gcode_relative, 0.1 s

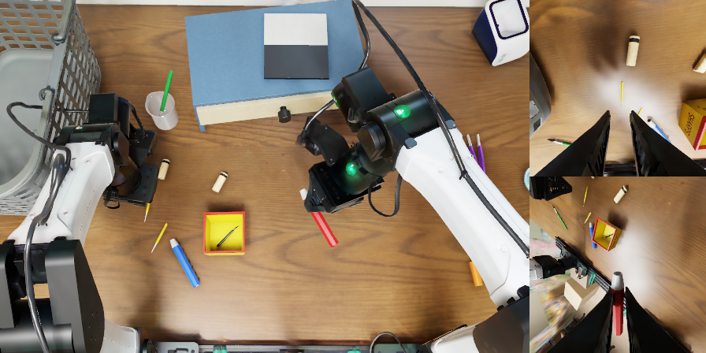R 237 -38 195, -19 46 -87, 44 -75 -50, 14. L 292 270 75, 5 0 -100, -15 -99 -1, 26. Camera 33 39 898, 33 0 -94, 0 -100 0

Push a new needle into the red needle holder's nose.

T1 G91 G1 X0.0 Y0.0 Z0.0 A0.0 B0.0 C0.0 S0.0
T2 G91 G1 X-0.9 Y-0.4 Z-10.7 A0.3 B0.3 C0.1 S27.0
